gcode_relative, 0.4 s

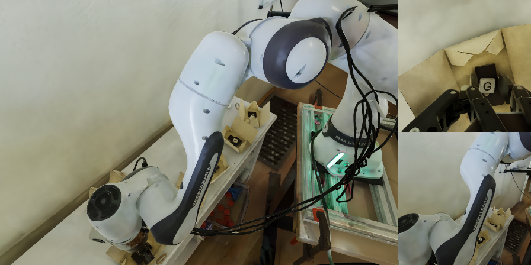R 514 443 20, -2 -2 -100, -84 54 1, 32. Camera 298 571 764, 19 -64 -75, -96 -29 0

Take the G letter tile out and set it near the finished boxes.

G91 G1 X0.7 Y-0.1 Z-0.2 A0.0 B0.0 C0.0 S31.9
